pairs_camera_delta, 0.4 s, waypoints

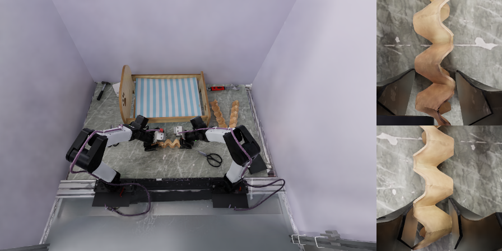R -46 109 1042, -82 32 48, -7 -88 46, 43. L -186 111 1031, 64 35 68, 0 89 -46, 64. Camera 974, 6 -51 -86

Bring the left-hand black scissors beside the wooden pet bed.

R: position x=+0 y=+1 z=+0 rotation rx=+0.0 ry=-0.2 rz=-0.3 grip=-3 | L: position x=-5 y=-24 z=-55 rotation rx=-0.4 ry=-2.1 rz=-1.5 grip=+1
